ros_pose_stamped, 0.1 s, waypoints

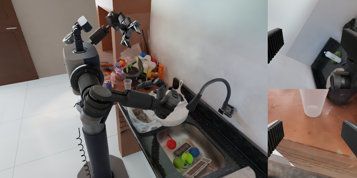R 412 160 61, -17 78 -60, 97 25 5, 72. L 239 -235 627, -14 -98 -11, -53 17 -83, 72. Camera -67 -994 902, 31 77 -56, 93 -37 0
right_pose: {position: {x: 0.4121, y: 0.1596, z: 0.0605}, orientation: {x: -0.541, y: -0.714, z: -0.288, w: 0.339}}
right_gripper: {position: 0.0724}
left_pose: {position: {x: 0.2392, y: -0.2348, z: 0.6269}, orientation: {x: 0.164, y: -0.728, z: 0.622, w: 0.237}}
left_gripper: {position: 0.0723}

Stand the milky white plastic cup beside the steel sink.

right_pose: {position: {x: 0.4007, y: 0.2127, z: 0.0473}, orientation: {x: -0.555, y: -0.682, z: -0.307, w: 0.365}}
right_gripper: {position: 0.0748}
left_pose: {position: {x: 0.2435, y: -0.2352, z: 0.6241}, orientation: {x: 0.164, y: -0.727, z: 0.623, w: 0.237}}
left_gripper: {position: 0.0748}
